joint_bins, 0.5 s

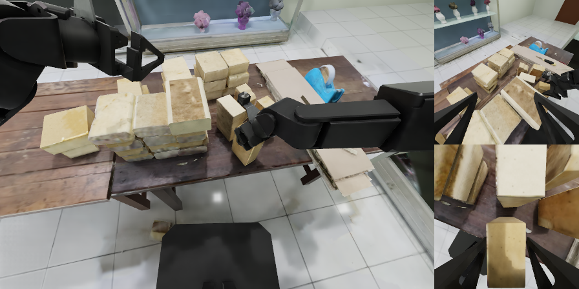R joints -63 35 98 -116 -73 -52 52, 495 -89 116, 30 19 -94, 53 -85 0, 70. L joints 46 -53 -42 130 65 25 -55, 539 162 361, 70 -50 -51, -58 -82 1, 99. Torso joints 59. Base. Camera 215 25 545, 51 -3 -86, -2 -100 2

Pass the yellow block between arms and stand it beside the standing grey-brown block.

98 139 115 99 116 119 159 202 128 128 128 128 128 128 128 255 128 128 128 128
